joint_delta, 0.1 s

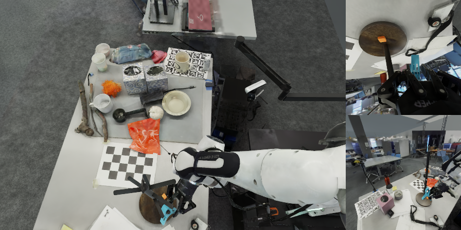R joints 28 29 -30 -131 104 127 -124, 570 97 137, 41 64 -65, -67 69 26, 38. Camera 571 160 1085, 1 -46 -89, -100 -4 1

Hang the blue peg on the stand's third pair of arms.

R500505502500514499482462
